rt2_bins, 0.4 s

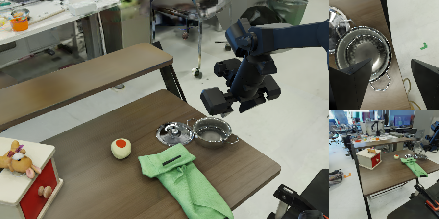R 504 -249 79, 31 -13 -94, -36 -93 1, 48. Camera 133 333 576, 59 -55 -59, -69 -73 0

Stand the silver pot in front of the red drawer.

0 132 128 112 127 127 129 167
